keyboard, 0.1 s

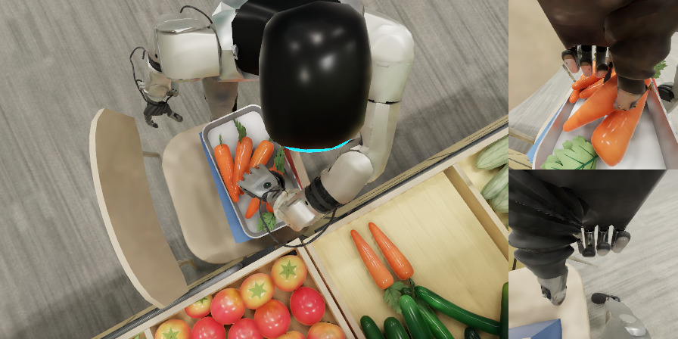R -233 1014 256, 57 78 -24, 82 -57 9, 72, tips -17 -65 142, -16 -158 135, 5 -90 98, 16 -93 90, 31 -98 80. L 23 902 66, 7 99 -11, -74 12 66, 41, tips -17 80 138, -17 135 134, -3 95 93, 11 100 86, 25 101 78. Camera 1159, 0 99 11, 100 0 0

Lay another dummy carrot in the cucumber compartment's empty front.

L> x18
